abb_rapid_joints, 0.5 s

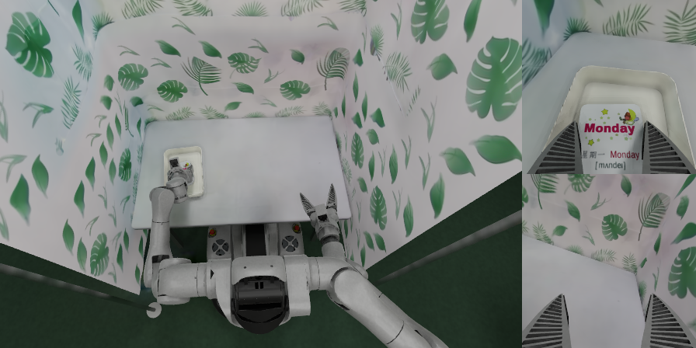R joints -168 -44 24 -166 25 -20 -33, 370 -255 206, 94 1 -33, 12 -94 31, 119. L joints 82 24 -6 -117 -72 69 57, 587 343 41, 66 16 -73, 24 -97 0, 92. Camera -145 5 1351, 47 -3 -88, -5 -100 1
T_ROB_R: MoveAbsJ [-167.5,-43.8,24.1,-166.5,24.5,-19.5,-33.1], vmax, fine, tool0;
T_ROB_R: g_MoveTo 119.2;
T_ROB_L: MoveAbsJ [81.6,23.6,-5.8,-117.2,-72.1,69.2,57.4], vmax, fine, tool0;
T_ROB_L: g_MoveTo 92.5;

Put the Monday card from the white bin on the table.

T_ROB_L: MoveAbsJ [85.9,25.2,-5.6,-123.5,-68.0,64.1,54.2], vmax, fine, tool0;
T_ROB_L: g_MoveTo 87.3;
